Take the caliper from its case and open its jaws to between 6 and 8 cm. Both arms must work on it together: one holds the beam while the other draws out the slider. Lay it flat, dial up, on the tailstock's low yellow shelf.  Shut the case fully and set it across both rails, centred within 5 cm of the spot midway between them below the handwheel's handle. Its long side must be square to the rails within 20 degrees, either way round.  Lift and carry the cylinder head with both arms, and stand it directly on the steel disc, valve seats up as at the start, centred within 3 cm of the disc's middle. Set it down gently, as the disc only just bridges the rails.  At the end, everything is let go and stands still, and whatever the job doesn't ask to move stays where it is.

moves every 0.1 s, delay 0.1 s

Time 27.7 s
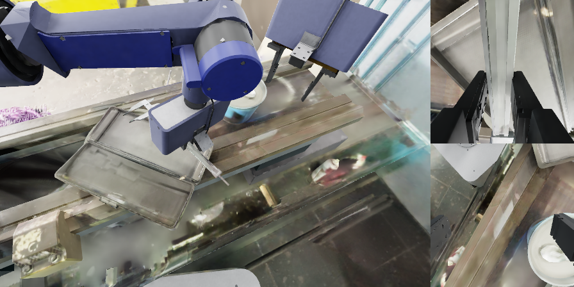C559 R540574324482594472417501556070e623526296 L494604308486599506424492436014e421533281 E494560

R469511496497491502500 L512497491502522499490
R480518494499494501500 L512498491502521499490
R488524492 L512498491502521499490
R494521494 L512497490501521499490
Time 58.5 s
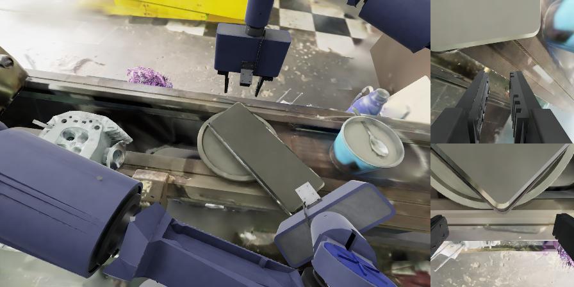C559 R527602348500600492401501511073e592532298 L563604275545582536572443540013e447538273 E494560

hold
R500510500 L500506500499501500500
R501520501499501500500 L500511501
R502529501497502501500 L499515502498501501500
R502534501496501501500 L499518502497501502500e498521501
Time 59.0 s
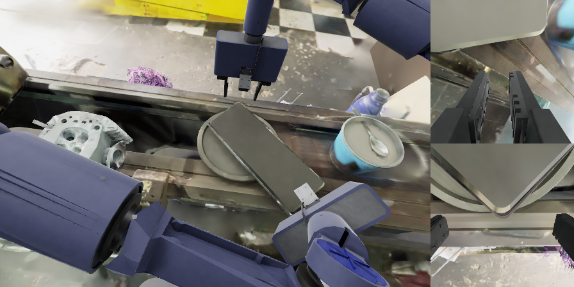C559 R527608348500600490401501512073e592535298 L563607275545582534573444539013e446540273 E494560

R502528500 L499517501497500501500e498523500
R500521500 L499516500
R500515500 L499512501
R500511499 L499510501
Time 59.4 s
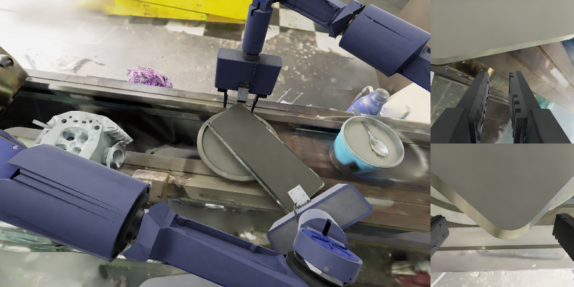C559 R528619349499599488401501513073e591541298 L563614276544584531574446540013e446547273 E494560

R500507500499501500489 L498507502
R500504500499501500489 L497504503e496512501
R500502500500500500489 L498502503e496513501
R500500500500500500492 L498501502
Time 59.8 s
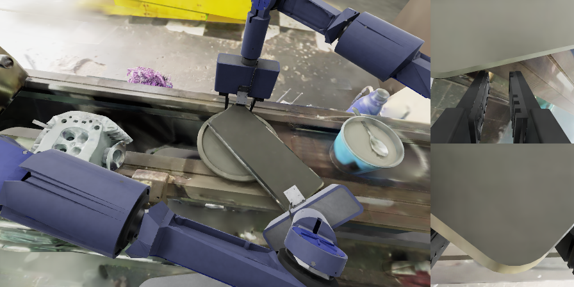C559 R528621349499599487401501514062e591543298 L562617276544584531574446540013e445550273 E494560

hold
hold
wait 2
R500500500500500500495
R500500500500500500495
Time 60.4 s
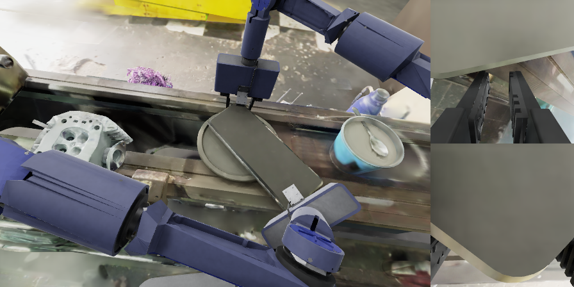C559 R528622349499599487401501514056e591543298 L562617277544584531574446541013e444551273 E494560

R500500500500500500493
R500500500500500500493
R500500500500500500493
R500500500500500500493
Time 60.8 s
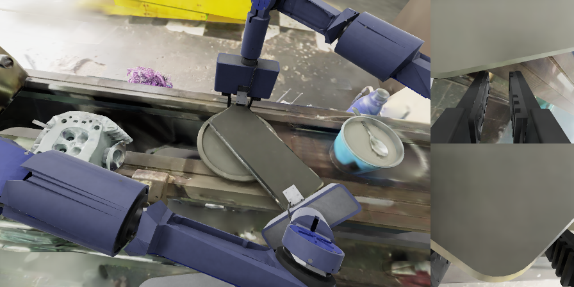C559 R528622349499599487401501514048e590543298 L562617277544584531574446540013e444551273 E494560

R500500500500499500493
R500500500500500500495
R500500499500500500495
R501500499500500500507 L500500501
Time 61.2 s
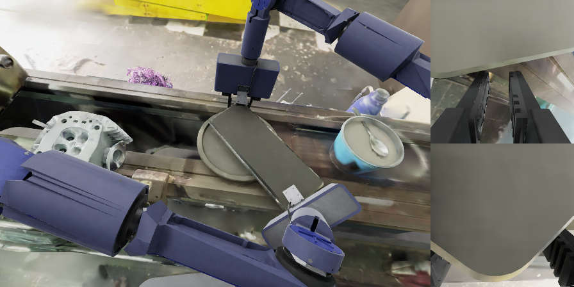C559 R528622349499599488401501514047e590543298 L562617277545584531574446541013e444551273 E494560

hold
L500500501
hold
hold
L499500501
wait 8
R500495499 L500496501
R500491499 L499492501
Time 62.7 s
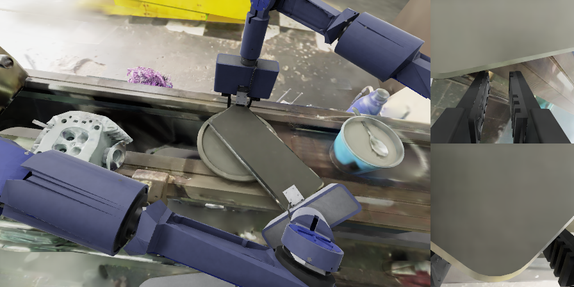C559 R528621349499599488401501513047e591542298 L562617276545584530574446541013e444551274 E494560

R504489499500502500500 L496489499500503500500
R506488499500505500500 L493488497500505500500
R511490500500509500500 L487491494500509500500
R515493499500512500500 L483493490501512500500
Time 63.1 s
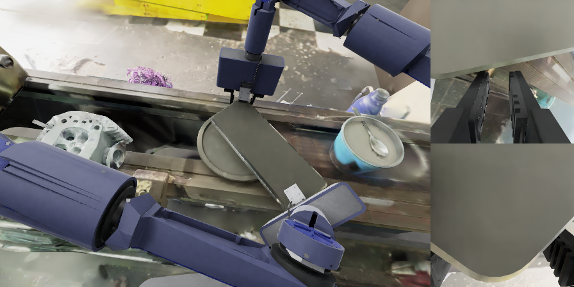C559 R530617349498599488402501519047e595541298 L560612274547584527576446536013e441549275 E494560

R519495498500514500500 L480494490500513500500
R520495497500515500500 L478495490500515500500
R521495496500515500500 L477495491500515500500
R520496495500515501500 L476495493500514500500
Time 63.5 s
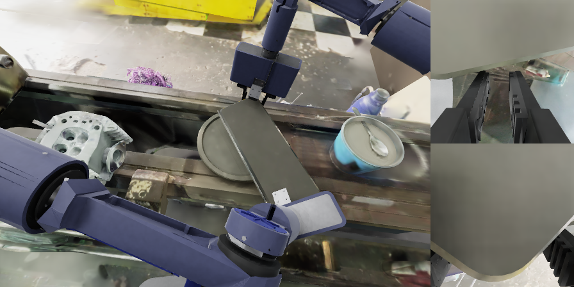C559 R539614348495599489410500544047e608539299 L549610268552584514583446515013e427549279 E494560

R520496494500515501500 L476496494500514500500e470506505
R520495493499515500500 L477496495500515500500e471507504
R519495491499515500500 L477496496500515500500
R519496489500515500500 L477495498500515500500
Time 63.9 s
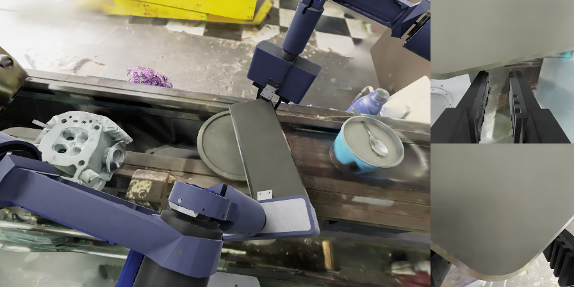C559 R547613345493599490421500561047e620539297 L540608265554584503584446498013e417551281 E494560

R519496488500515500500 L477495499500514500500
R519495487500515501500 L477495500500514499500
R518493486500515501500 L478493502500515499500
R517491485500515500500 L478491503500515500500
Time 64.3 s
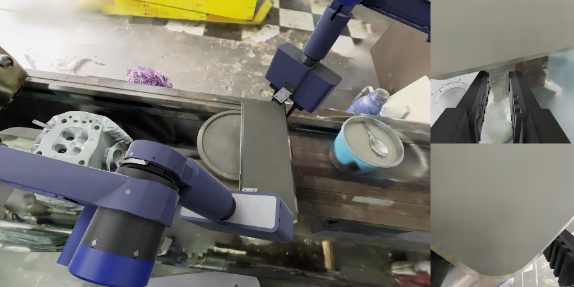C559 R556611340490599493438500579047e633537294 L530606264553584490581446477013e406551282 E494560

R517488484500515500500 L479489504500514499500
R516486483500515500500 L480487505500514499500
R515485483500515500500 L481486507500514499500
R514484481500515500500 L481485507500515499500
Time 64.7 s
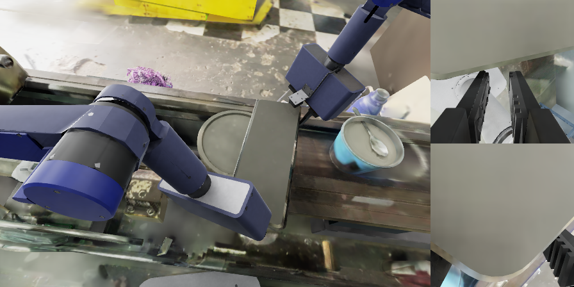C559 R563606333490599496459500591047e644534290 L520602265549584478573446459013e399552281 E494560

R513483480500515500500 L482485508500515499500
R513483480500515500500 L484485510500514499500
R512483479500515500500 L485485511500514499500
R510483477500515500500 L486485511500515499500
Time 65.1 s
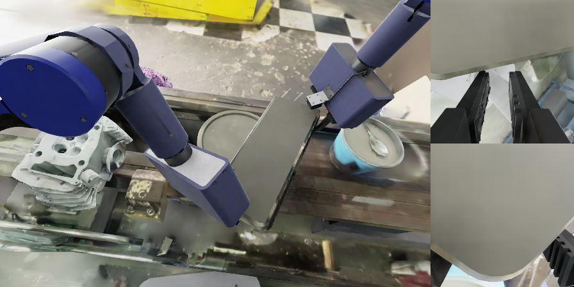C559 R569599324490599498482500598047e653529284 L512596269543584466561445443013e397552281 E494560

R508484477500515500500 L487485512500515498500
R508483477500515500500 L488485512500515498500
R506483477500515500500 L490485513500514499500
R505484477500514500500 L492486513500514499500
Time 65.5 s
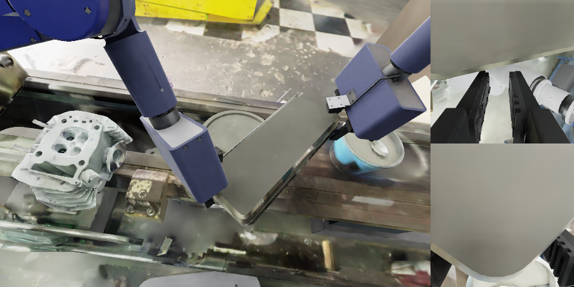C559 R574593314491600501506500600047e659524279 L505589274535583457545444430013e399550282 E494560

R503487481500512500500 L495488511501512498500
R501489484500509501500 L497490509500509498500
R499493491500505501500 L500494505500505499500
R498497498 L503498501
